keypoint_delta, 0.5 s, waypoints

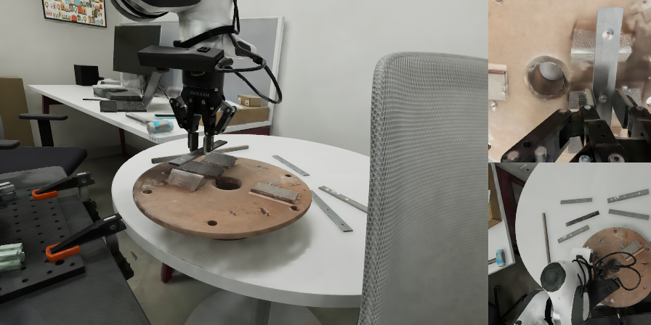R -71 158 508, -1 100 -2, -93 0 38, 22. Camera 298, 3 34 94, 100 -9 0

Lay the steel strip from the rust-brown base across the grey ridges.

R505502511481500513521500496
